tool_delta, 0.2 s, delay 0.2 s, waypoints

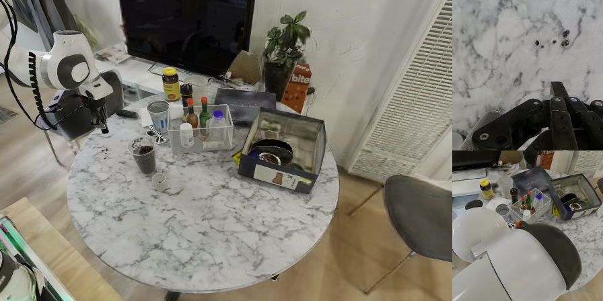R -432 607 715, -1 100 -3, -17 3 99, 0. Camera 735, 2 70 71, 100 -3 0

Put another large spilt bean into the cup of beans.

R508520529503489532527
